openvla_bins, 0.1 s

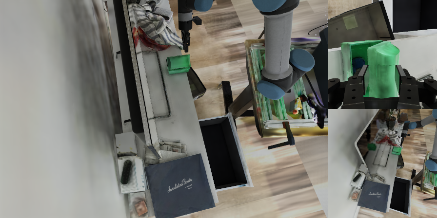R 127 -355 1149, 8 79 60, 12 59 -79, 33. Camera 1615, 1 -32 -95

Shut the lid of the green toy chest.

122 140 128 155 124 129 36
